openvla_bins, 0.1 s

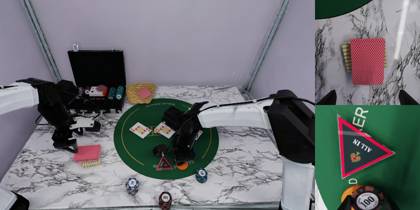R 83 212 693, -14 75 65, -12 -66 74, 39. L -298 136 651, 17 74 65, 11 64 -76, 78. Camera 637, 1 -76 -65

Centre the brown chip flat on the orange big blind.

131 129 127 128 128 128 97 128 128 128 128 128 128 214
